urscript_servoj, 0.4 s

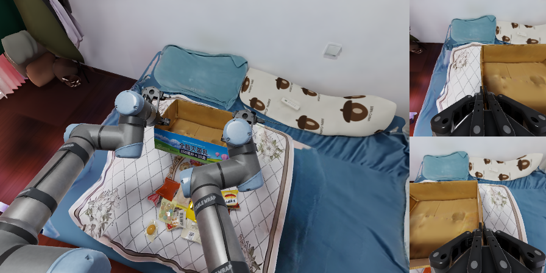R joints -57 -109 -92 -50 76 31, 683 -55 233, 40 -2 -92, -2 -100 2, 5. L joints -75 -104 -99 -44 86 10, 676 280 236, 41 4 -91, 6 -100 -2, 6. Camera 225 -71 1040, 48 16 -86, 32 -95 0
servoj([-1.0014, -1.8956, -1.6019, -0.8745, 1.3322, 0.5423]) # right
rq_move(241) # right
servoj([-1.3142, -1.8067, -1.7343, -0.7605, 1.5054, 0.1816]) # left
rq_move(239) # left

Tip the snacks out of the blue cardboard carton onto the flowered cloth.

servoj([-0.9930, -1.9473, -1.6821, -0.6215, 1.2656, 0.5234]) # right
rq_move(254) # right
servoj([-1.3080, -1.8626, -1.8158, -0.4978, 1.4797, 0.1660]) # left
rq_move(254) # left
